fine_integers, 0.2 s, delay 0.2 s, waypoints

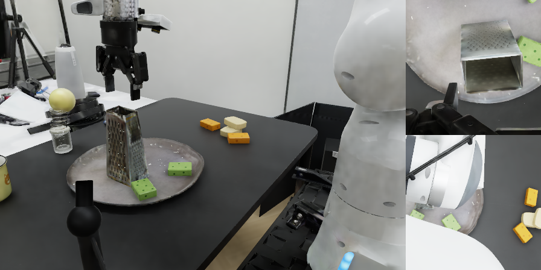R 534 -33 219, 2 2 -100, -100 8 -2, 88. Camera -17 438 427, 52 -75 -40, -82 -57 1
53406,-3299,21851,-21074,22904,-41,8822

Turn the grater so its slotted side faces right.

54409,-3482,21742,-22464,21909,-27,8823
